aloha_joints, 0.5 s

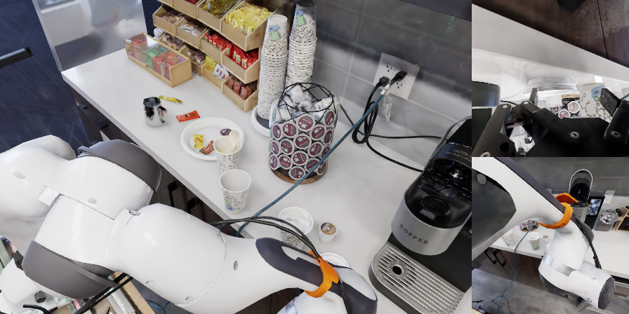R joints -83 54 26 -90 39 116 -128, 456 -460 29, 63 56 -54, -63 77 6, 88. Camera 13 -649 863, 48 55 -69, 75 -66 0
[-1.453, 0.945, 0.451, -1.573, 0.683, 2.030, -2.241, 1.00]

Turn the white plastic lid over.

[-1.468, 1.003, 0.476, -1.485, 0.716, 1.984, -2.282, 1.00]
